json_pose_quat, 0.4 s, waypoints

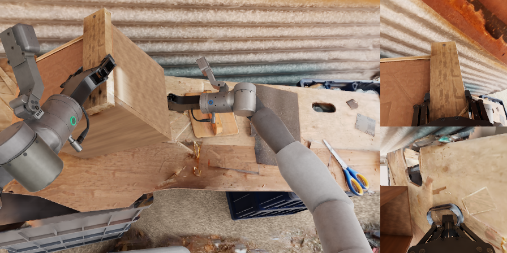R 581 8 17, 21 78 -59, 2 -61 -79, 0. L 505 191 316, 85 -34 -41, 3 -73 68, 56. Camera 144 201 871, 38 -29 -88, -10 -96 27
{"right": {"position": [0.581, 0.008, 0.017], "rotation": [0.441, -0.891, 0.039, -0.100], "gripper": 0.000}, "left": {"position": [0.505, 0.191, 0.316], "rotation": [0.314, 0.817, 0.190, 0.445], "gripper": 0.056}}

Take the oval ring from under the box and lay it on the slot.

{"right": {"position": [0.583, -0.002, 0.034], "rotation": [0.417, -0.899, 0.025, -0.130], "gripper": 0.013}, "left": {"position": [0.505, 0.191, 0.315], "rotation": [0.313, 0.817, 0.190, 0.444], "gripper": 0.015}}
